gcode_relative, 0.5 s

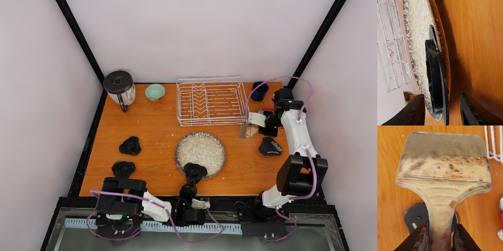R 321 -327 173, 24 15 -96, 95 -24 20, 18. L 123 -11 38, 88 -30 -38, -34 15 -93, 29. Camera -155 -12 967, 54 1 -84, -1 -100 -2

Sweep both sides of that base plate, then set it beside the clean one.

T1 G91 G1 X30.7 Y53.7 Z-39.6 A7.9 B6.3 C19.0 S0.0
T2 G91 G1 X6.5 Y-2.2 Z-3.3 A-0.1 B0.0 C1.4 S10.6
